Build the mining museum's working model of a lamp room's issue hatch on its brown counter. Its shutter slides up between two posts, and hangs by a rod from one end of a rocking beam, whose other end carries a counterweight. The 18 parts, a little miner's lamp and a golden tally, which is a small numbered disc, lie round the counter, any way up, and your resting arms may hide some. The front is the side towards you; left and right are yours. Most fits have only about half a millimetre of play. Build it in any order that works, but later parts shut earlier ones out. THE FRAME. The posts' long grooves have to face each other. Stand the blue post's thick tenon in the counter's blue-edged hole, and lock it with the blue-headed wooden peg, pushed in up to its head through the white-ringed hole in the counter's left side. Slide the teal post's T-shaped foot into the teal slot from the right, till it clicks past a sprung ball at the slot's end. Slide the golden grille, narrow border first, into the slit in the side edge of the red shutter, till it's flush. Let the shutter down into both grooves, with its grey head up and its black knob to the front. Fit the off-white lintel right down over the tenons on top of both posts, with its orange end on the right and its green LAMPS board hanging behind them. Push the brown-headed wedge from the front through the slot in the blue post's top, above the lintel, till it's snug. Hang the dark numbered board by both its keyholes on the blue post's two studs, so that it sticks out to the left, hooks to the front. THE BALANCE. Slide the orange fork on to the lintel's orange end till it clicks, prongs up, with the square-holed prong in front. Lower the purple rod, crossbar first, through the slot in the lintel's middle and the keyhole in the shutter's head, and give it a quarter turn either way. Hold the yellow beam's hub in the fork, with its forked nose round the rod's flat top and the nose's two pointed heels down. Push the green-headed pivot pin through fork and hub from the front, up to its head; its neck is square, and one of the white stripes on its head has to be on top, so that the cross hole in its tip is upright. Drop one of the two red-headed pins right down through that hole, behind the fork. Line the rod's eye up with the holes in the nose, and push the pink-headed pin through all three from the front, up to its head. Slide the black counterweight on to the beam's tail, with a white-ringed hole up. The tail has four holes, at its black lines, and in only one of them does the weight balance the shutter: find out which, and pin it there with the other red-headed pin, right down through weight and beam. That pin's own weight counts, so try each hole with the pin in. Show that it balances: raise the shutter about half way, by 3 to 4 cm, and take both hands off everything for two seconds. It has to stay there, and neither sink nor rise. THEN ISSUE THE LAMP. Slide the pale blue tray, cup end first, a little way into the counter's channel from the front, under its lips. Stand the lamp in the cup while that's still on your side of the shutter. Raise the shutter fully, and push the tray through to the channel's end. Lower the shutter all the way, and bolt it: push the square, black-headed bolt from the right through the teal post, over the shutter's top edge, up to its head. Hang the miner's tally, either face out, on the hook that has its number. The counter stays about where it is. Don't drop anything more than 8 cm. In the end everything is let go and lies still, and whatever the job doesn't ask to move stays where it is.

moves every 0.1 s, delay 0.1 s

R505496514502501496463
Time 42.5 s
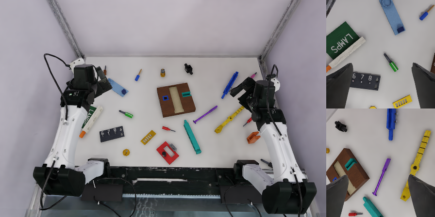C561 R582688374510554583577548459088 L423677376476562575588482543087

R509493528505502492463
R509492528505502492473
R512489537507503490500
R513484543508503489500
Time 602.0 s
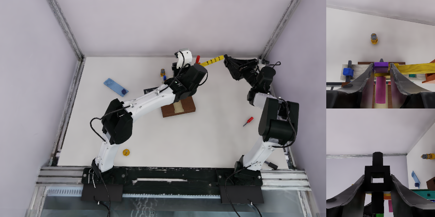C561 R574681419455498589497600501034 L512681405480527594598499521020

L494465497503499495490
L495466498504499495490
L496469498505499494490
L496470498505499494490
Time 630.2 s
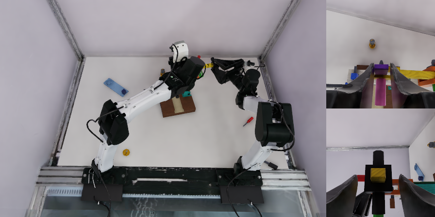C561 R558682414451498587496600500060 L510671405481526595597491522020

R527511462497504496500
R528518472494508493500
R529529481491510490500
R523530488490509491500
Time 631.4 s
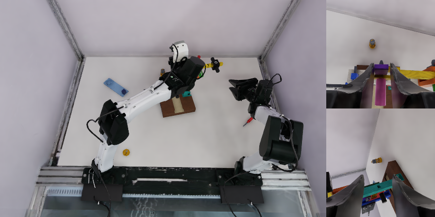C561 R583706403482539590524591466040 L510671405481526595597491522020

R533534478479507479500
R532533476478505479500
R532531472477504480500
R531530470477503480500
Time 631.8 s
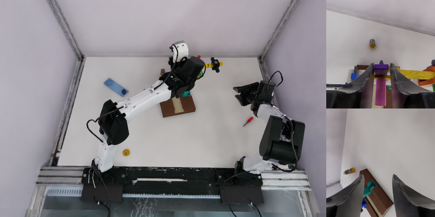C561 R591716398496558581537577447040 L510671405481526595597491522020

R531529467476501481500
R529529465474500482500
R528527464473499482500
R527527463472498483500
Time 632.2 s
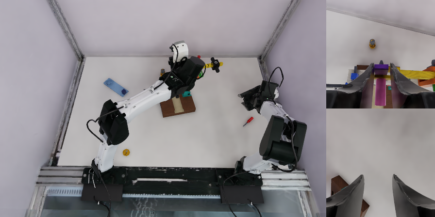C561 R599722391508573568548557434040 L510671405481526595597491522020

R525527459471497484500
R523525458471497486500
R519519464476497489500
R516515468479497491500
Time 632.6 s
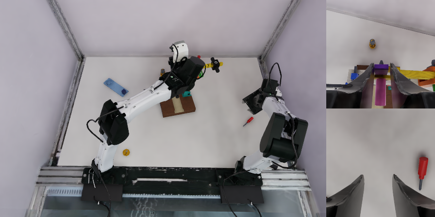C561 R605727383517584551557534425040 L510671405481526595597491522020

R514513471481498492500
R513511473483498493500
R512510476485498494500
R510509477487499495500
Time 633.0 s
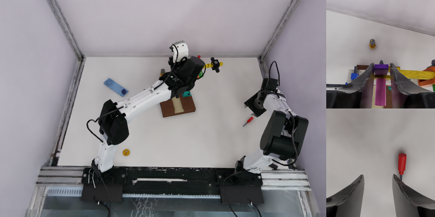C561 R608729378522589540562519424040 L510671405481526595597491522020

R511507480487499496500
R511506482488499496500
R512504484488499496500
R510505485490500496500
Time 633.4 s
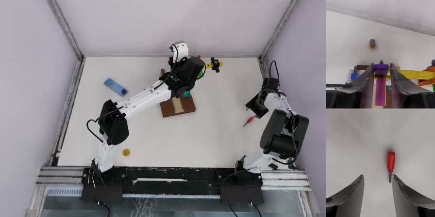C561 R610729375524591534564511424040 L510671405481526595597491522020

R507506486491501497500
R505506488493501498500
R504506489494501499500
R504505491495501499500
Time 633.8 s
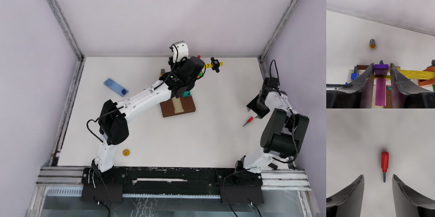C561 R611729373526592530565507425040 L510671405481526595597491522020

R504505491495502499500
R503504492496502499500
R502503494497501500500
R501501497
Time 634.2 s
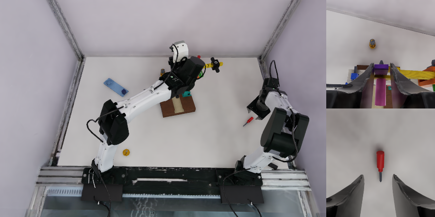C561 R612730372527593527565503424040 L510671405481526595597491522020

hold
hold
hold
hold
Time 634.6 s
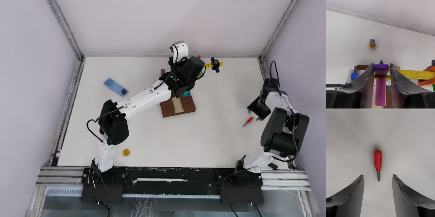C561 R612731371527593525564503423040 L510671405481526595597491522020

R503508507502500499500
R505515511504499499500
R506515512504499499500
R505518509504499499500
R503519504
R501521500501500500500
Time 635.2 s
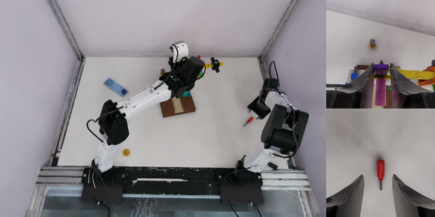C561 R615734375528592528565504424040 L510671405481526595597491522020

R500521498
R499516498
R499514497500500501500
R499514496
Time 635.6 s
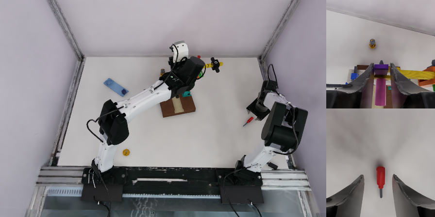C561 R615738375528592528564504424040 L510671405481526595597491522020

R499516495498500501500
R498517494
R497515494
R497511495
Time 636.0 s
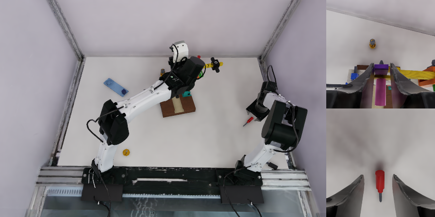C561 R615740375528592526564503423040 L510671405481526595597491522020

R498508495
R498507495
R497507495
R498506495
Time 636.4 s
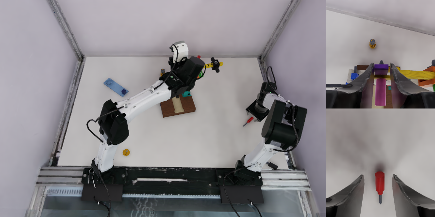C561 R615742374527593526564503423040 L510671405481526595597491522020

R499503498
hold
hold
hold
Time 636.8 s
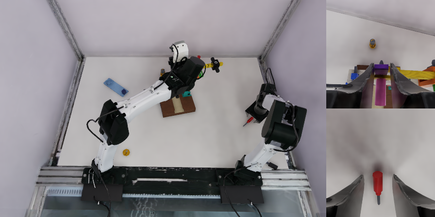C561 R615743373527593526564503424040 L510671405481526595597491522020

hold
hold
R499500500500500501460
R500500501500500500460
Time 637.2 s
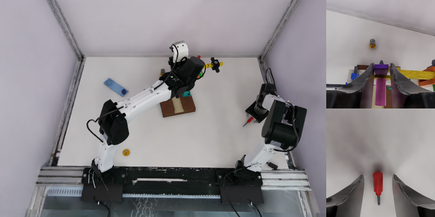C561 R615743373528592526564503424027 L510671405481526595597491522020

R500500501500500500474
R500500501500500500488
R500500501500500500488
R500500501500500500488
R499492499499499501490
R498485497
R497468512505496499490
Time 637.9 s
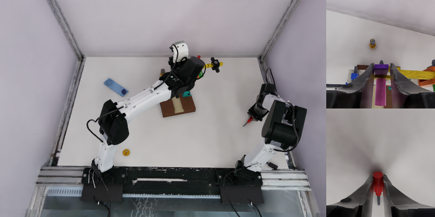C561 R615743373527593526564502424013 L510671405481526595597491522020

R497452529512493497490
R494442545520489495490
R490440554525486494490
R483445553526484494490
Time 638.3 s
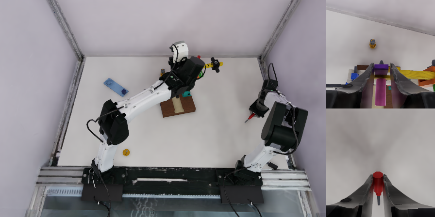C561 R615735378528590533568506427013 L510671405481526595597491522020

R481448553527483494490
R480445554528483493490
R480439554530483493490
R478434552531483493490
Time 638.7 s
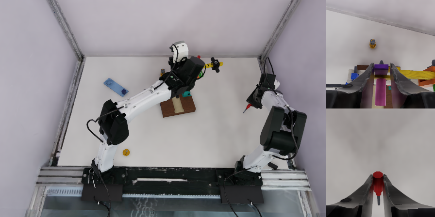C561 R609725391525579556580516442013 L510671405481526595597491522020

R476431550531483493490
R474428547531484493490
R479440536525488494490
R478437534525488494490
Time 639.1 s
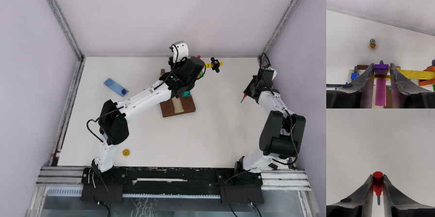C561 R603713401520565574588522457013 L510671405481526595597491522020

R477432532527487494490
R472424533530485493490
R476431527526488494490
R474428524527487494490
